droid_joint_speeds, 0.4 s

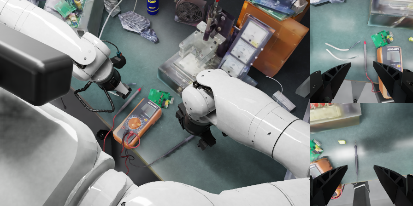R joints -10 -40 -22 -113 164 -2 -66, 304 -146 102, -2 1 -100, -43 -90 0, 68. L joints 5 -41 31 -122 -133 8 59, 336 137 101, 29 -3 -96, -15 -99 -1, 69. Camera -3 -201 860, 41 24 -88, 50 -86 0

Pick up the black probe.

[0.08, 0.28, 0.11, -0.12, 0.04, 0.21, -0.13, 0.00, -0.17, 0.34, 0.01, -0.16, 0.01, 0.22, -0.03, 0.00]
